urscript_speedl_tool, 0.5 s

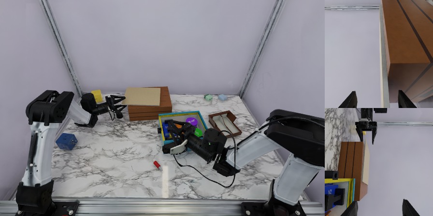R 50 485 446, -71 0 70, 0 -100 0, 52. L -210 545 696, 87 0 49, 0 100 1, 52. Camera 658, 1 64 76, 100 -1 0

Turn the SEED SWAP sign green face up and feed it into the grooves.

speedl(in_tool([0.000, 0.000, 0.000, 0.00, 0.00, 0.00]), a=5) # right
rq_move(114) # right
speedl(in_tool([0.000, 0.001, -0.001, 0.00, 0.00, 0.00]), a=5) # left
rq_move(116) # left
